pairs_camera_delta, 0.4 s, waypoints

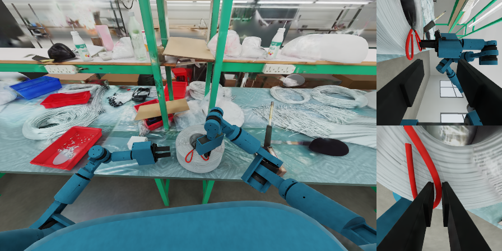R 106 165 728, -3 72 69, 86 -33 38, 10. L -104 133 649, 99 -8 9, 1 -73 -68, 43. Base. Head -6 43. Camera 766, 0 -73 -68

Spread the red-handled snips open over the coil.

R: position x=+0 y=+0 z=+0 rotation rx=+0.3 ry=-0.2 rz=-0.4 grip=+15 | L: position x=+0 y=+0 z=+0 rotation rx=-0.1 ry=-0.3 rz=-0.5 grip=-1 | head pan=+0.2 tilt=-0.5
